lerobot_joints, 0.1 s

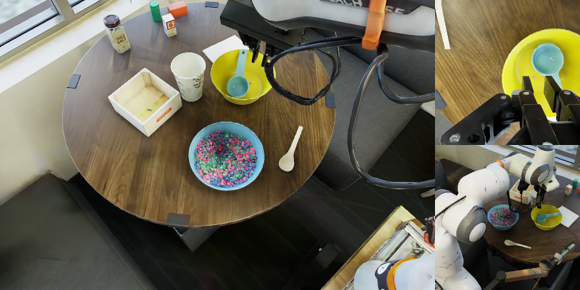R joints -6 -3 2 -111 0 111 63, 558 -40 186, 5 0 -100, 92 38 4, 20. Camera 264 332 666, 35 -30 -89, -64 -77 0
{"j1.pos": -5.8, "j2.pos": -3.5, "j3.pos": 1.8, "j4.pos": -110.9, "j5.pos": -0.4, "j6.pos": 111.2, "j7.pos": 62.9, "grip.pos": 23}

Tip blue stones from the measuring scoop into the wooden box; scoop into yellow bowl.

{"j1.pos": -5.8, "j2.pos": -2.6, "j3.pos": 1.8, "j4.pos": -109.9, "j5.pos": -0.4, "j6.pos": 110.6, "j7.pos": 63.0, "grip.pos": 23}
